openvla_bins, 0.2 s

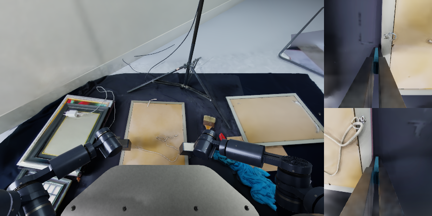R 161 282 897, -13 54 83, 99 9 9, 0. L -247 247 911, -1 46 89, 100 2 -1, 0. Base. Camera 904, 1 -59 -81

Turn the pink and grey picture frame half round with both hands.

134 123 132 135 126 119 0 133 137 123 119 124 119 0 128 128 128
